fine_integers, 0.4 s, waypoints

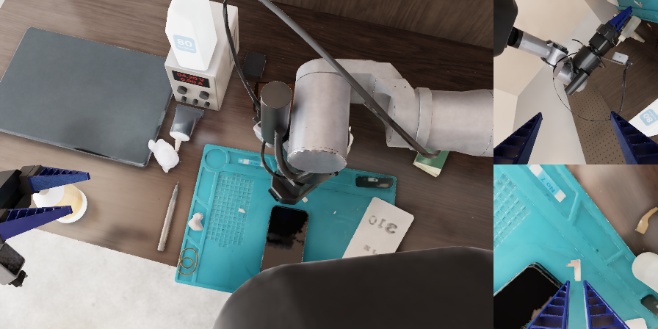R 328 -89 34, 0 1 -100, 54 -84 -1, 17. L 302 230 244, 0 -100 1, 72 -1 -70, 82. Camera 131 32 777, 33 -4 -94, -11 -99 0
32836,-8923,3388,-30058,-8799,-5,1749,30202,22962,24357,7423,17437,-17584,8176

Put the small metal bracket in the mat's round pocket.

32847,-9057,1405,-30056,-8788,-5,1704,30193,22959,24333,7409,17444,-17595,8220
